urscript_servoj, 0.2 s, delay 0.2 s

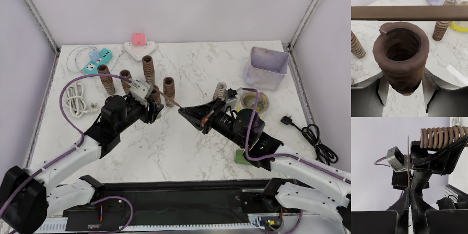R joints 49 56 34 22 -1 90, 203 -1 296, 63 78 0, 0 0 -100, 3. L joints -31 61 31 18 8 2, 298 98 192, 76 -62 -21, -63 -77 0, 48. Camera -184 15 936, 49 1 -87, 2 -100 -1
servoj([0.8525, 0.9786, 0.5854, 0.3796, -0.0179, 1.5712]) # right
rq_move(247) # right
servoj([-0.5428, 1.0623, 0.5360, 0.3168, 0.1366, 0.0424]) # left
rq_move(113) # left

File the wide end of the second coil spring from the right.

servoj([0.8645, 0.9828, 0.5695, 0.3810, 0.0207, 1.5669]) # right
rq_move(255) # right
servoj([-0.5402, 1.0671, 0.5341, 0.3052, 0.1313, 0.0371]) # left
rq_move(244) # left
